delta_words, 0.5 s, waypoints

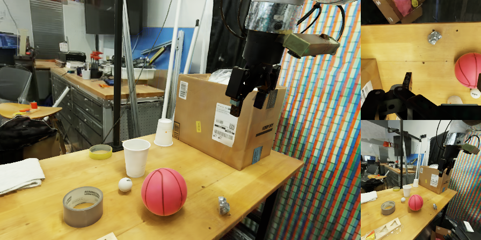R 161 115 469, -1 99 15, -76 10 -65, 83. Camera 407, 3 30 95, 100 -10 0

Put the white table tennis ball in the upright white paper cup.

R left 188 down 72 away 53 tipnear 5 cw 11 tipleft 1 close 24
